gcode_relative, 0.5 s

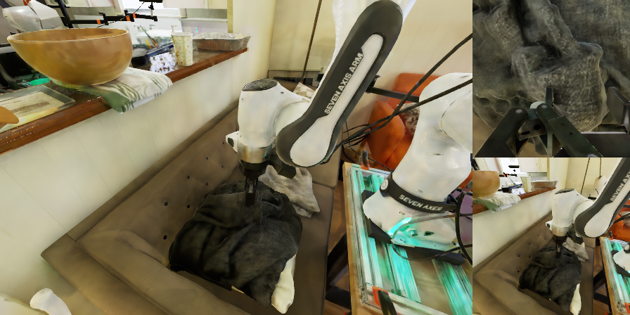R 402 104 336, -1 1 -100, -26 97 1, 59. Camera 310 481 802, 28 -73 -63, -93 -37 2

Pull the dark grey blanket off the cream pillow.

G91 G1 X0.0 Y-0.3 Z-27.7 A0.0 B0.0 C0.0 S59.5
